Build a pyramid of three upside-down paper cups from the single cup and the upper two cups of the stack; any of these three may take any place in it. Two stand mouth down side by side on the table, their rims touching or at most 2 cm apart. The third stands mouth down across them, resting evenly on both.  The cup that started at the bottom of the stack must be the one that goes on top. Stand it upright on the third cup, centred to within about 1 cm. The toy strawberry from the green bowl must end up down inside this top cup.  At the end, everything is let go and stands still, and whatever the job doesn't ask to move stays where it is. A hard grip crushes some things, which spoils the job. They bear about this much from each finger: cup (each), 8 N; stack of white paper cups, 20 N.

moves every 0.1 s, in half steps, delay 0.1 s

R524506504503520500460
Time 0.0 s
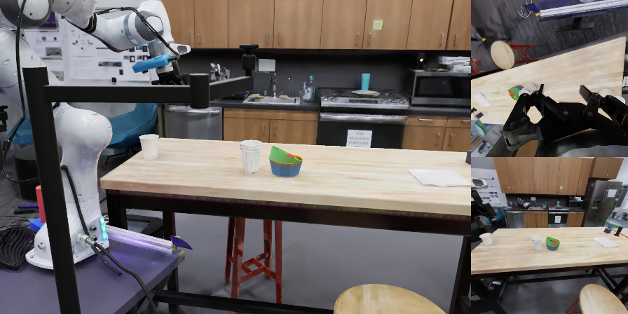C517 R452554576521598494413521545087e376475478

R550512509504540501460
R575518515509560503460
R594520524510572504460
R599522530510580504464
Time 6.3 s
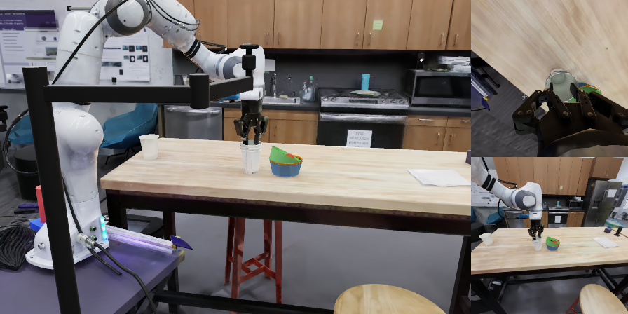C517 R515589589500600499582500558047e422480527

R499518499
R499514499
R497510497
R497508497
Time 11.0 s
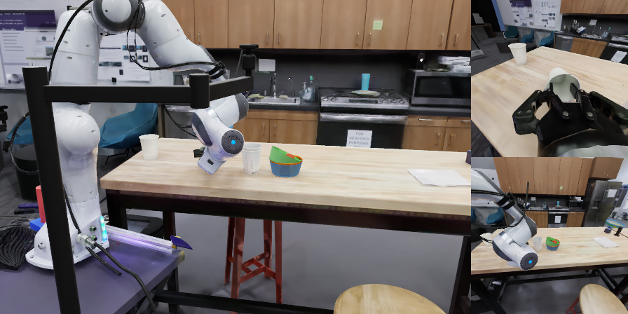C517 R474597594472538588595498531047e422478519

hold
hold
hold
hold
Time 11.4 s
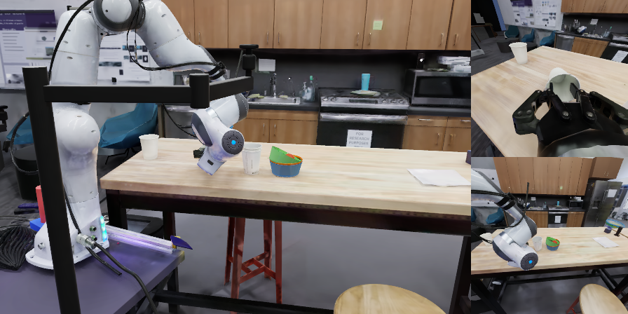C517 R474598594471538588595499531047e422478519

hold
R501516501
R500532500
R500532500
R501526501
R503518503500502500486
R504510504500504500486
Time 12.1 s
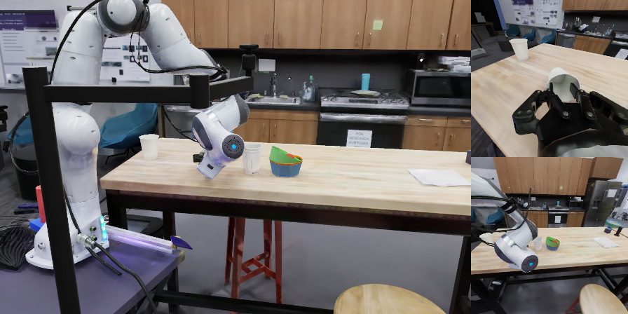C517 R473602593470539587595499532046e424479521

R503510503500504500477
R501510501500504500486
R501510501500504500489
R500500500500500500500
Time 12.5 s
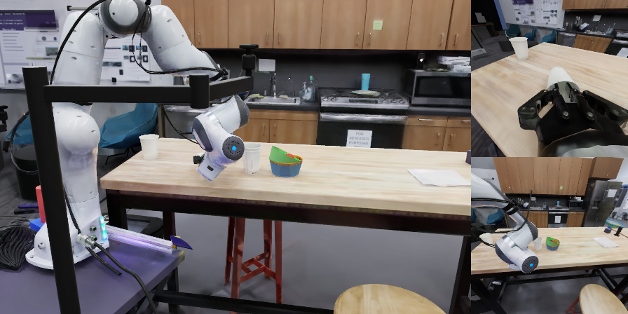C517 R473604593470539587595500533023e425480521

R500500500
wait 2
R511494472
R523488442501504499500
R526450436479504490500
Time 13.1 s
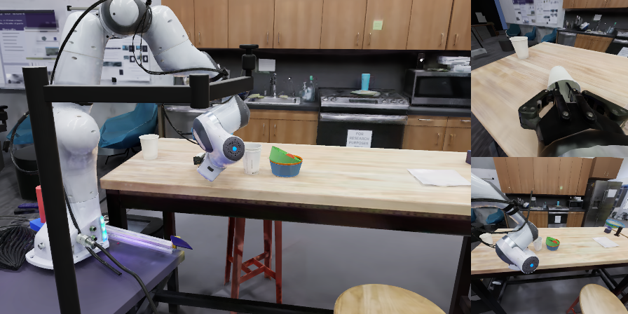C517 R474604592470540587594500533022e425479521

R523412439456504479500
R511388474436504471540
R496372507425504465540
R475392537422504463540
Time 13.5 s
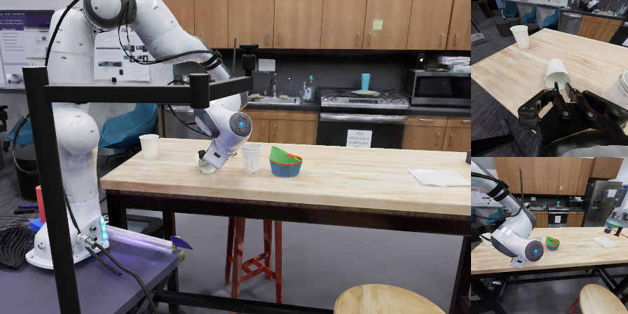C517 R479597583472560575594501535029e416475514

R464422551420506461540
R464456557422506463533
R470480563422508463524
R477496570423508464515
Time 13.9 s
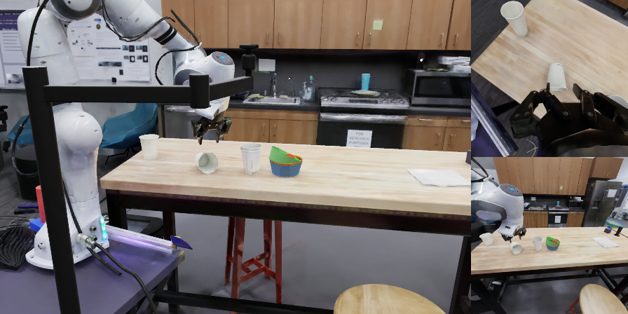C517 R475585590484590540593499538065e397470508

R485502581426506464506
R488510592428506465500
R487520599426506470500
R488528609425506471500
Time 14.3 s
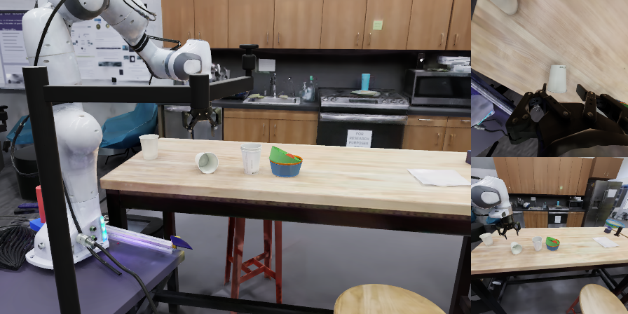C517 R470584599505600499592496539076e398472516

R487534619423506473500
R490552610423506473500
R491570601425506474500
R502588561442504479500
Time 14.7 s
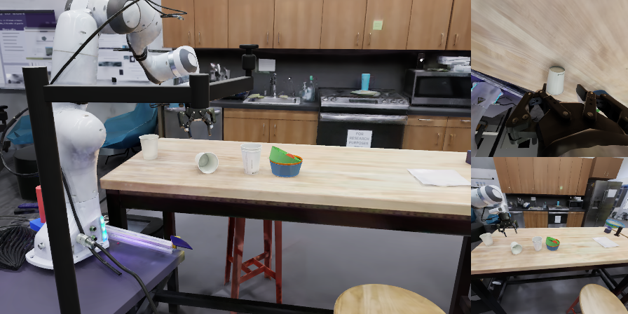C517 R467587610521589459592497540076e411479535

R510596527456504485500
R511570508474504492500
R510532504487504496500
R503502508
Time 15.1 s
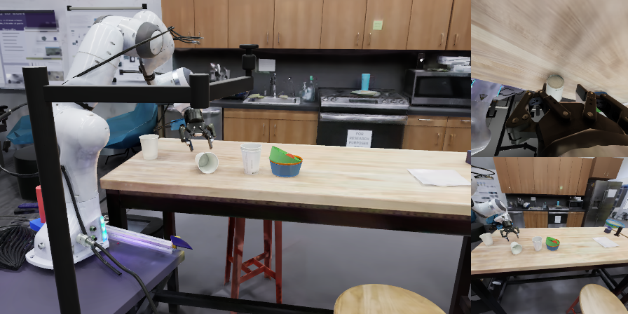C517 R468602613526575440592500539076e420493552

R494486511
R489484511
R486490509
R486494506
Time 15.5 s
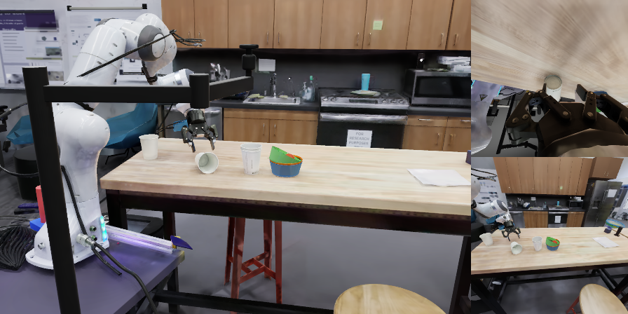C517 R470601614526575439592499538076e421495554

R490496502
R493498499
R496498496
R499498496
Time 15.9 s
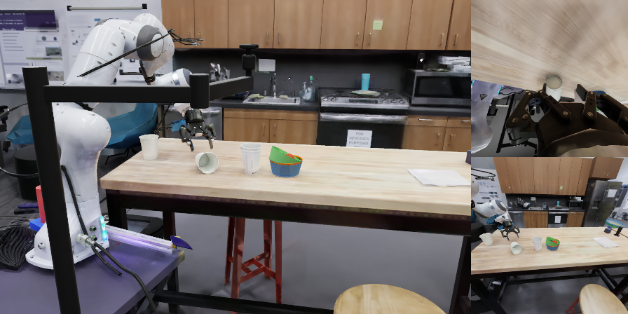C517 R468601615528574439592498540076e420495555

R499500496
hold
hold
hold
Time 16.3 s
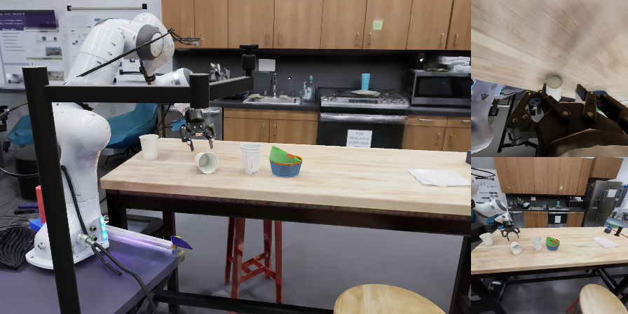C517 R468600615527574439592499538076e420495554

hold
R497508480
R493514462496496501500
R499518446496500501500
R509518436497502500500
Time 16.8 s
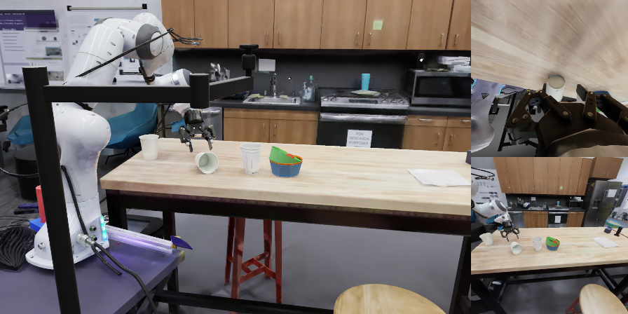C517 R467601612526573437592500539076e420494554

R515516442500504500485
R518514450501506499485
R517514457503506497487
R514514463504506499500
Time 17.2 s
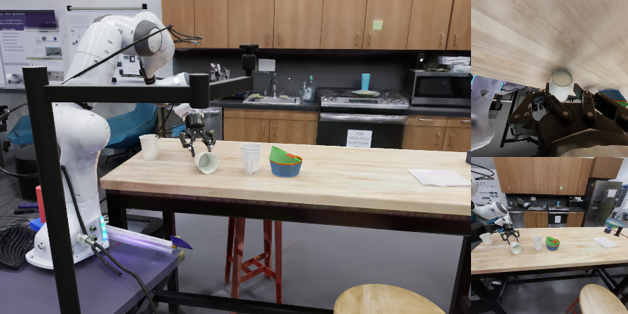C517 R469603603525571434593502536062e420492551

R508512477506504497500e489486489
R504510490506502497500e489488492
R500512497
R496516501503498500500
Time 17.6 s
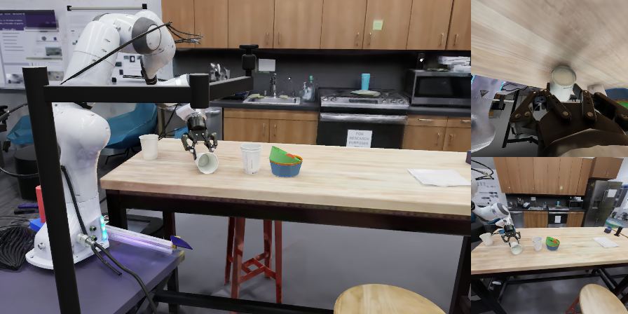C517 R471604598523570433594502534060e419491550

R496516504
R497516506
R497516506
R497514506
R497514506
R497514506
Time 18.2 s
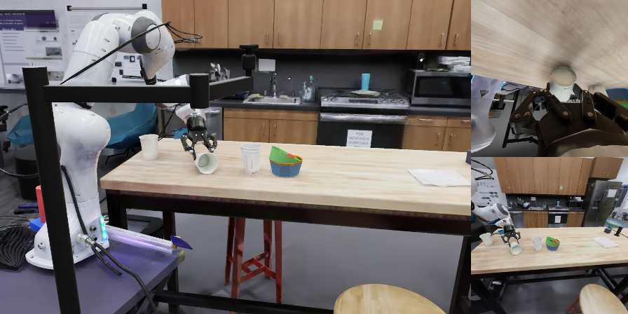C517 R470604598523570433594502534061e419491550

R497514506
R499512504
R499512504
R499510504
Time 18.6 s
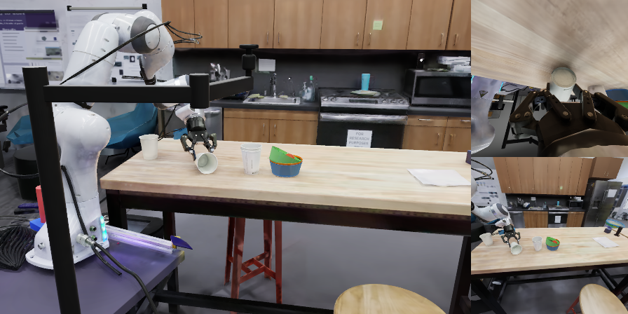C517 R470604598523571433594501534061e418490549

R497482506504500501500
R497452506506498503500
R480418506523492517500
R468390505538484529500
R455394500551478539500
R450406491558474543500
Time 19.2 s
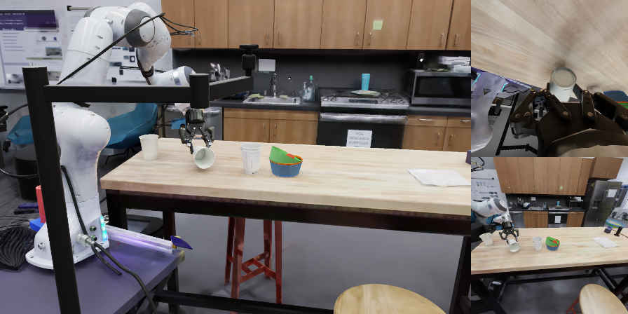C517 R467597601517580443593507537061e415485543

R443436484561470546500
R440460481561470546500
R440478484560470545500
R442488485560470545500
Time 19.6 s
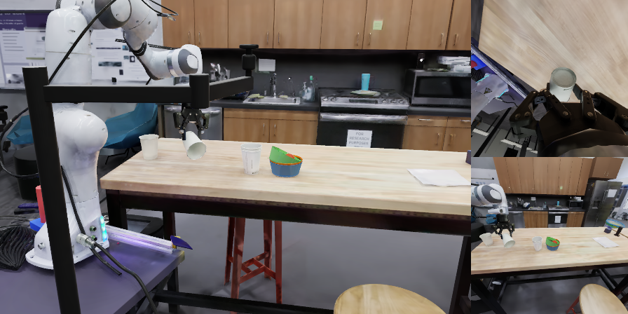C517 R458587603499596473584515552061e405474525

R443492489560470545500
R445494491560470545500
R445494494560470545500
R445492496561470543500
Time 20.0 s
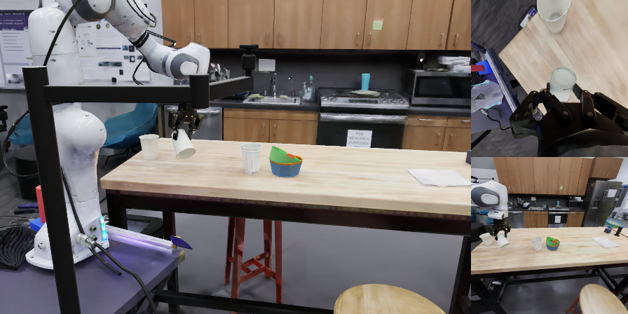C517 R449587602475597503572517567061e399471515

R445492499563470545500
R441492501561470546500
R435490501560468547500
R434490502560468547500
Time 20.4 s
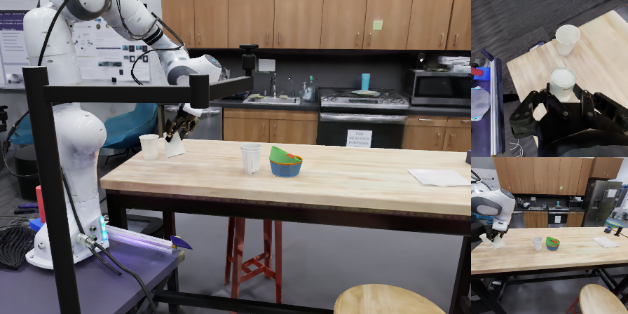C517 R441587602451582529560508579061e399471512

R449514506548472539500
R465538507534478531500
R479548507520484520500
R486548509510488513500
